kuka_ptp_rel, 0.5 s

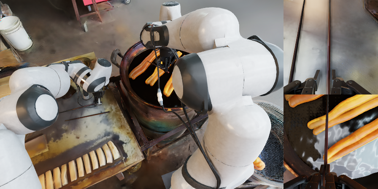R joints 4 13 -14 -115 1 121 -20, 550 -352 235, -11 -2 -99, 15 -99 0, 7. L joints 2 50 -28 -97 50 125 -143, 600 76 17, 1 34 -94, 100 -2 0, 28. Camera -7 -26 965, 51 -17 -84, -32 -95 0

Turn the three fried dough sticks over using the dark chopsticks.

R: PTP_REL {A1 4.18, A2 -12.56, A3 4.61, A4 -9.10, A5 0.12, A6 -0.14, A7 0.01}
R: GRIP(0.0)
L: PTP_REL {A1 6.47, A2 -16.71, A3 -4.86, A4 -10.07, A5 -7.87, A6 -3.00, A7 8.13}
L: GRIP(28.1)
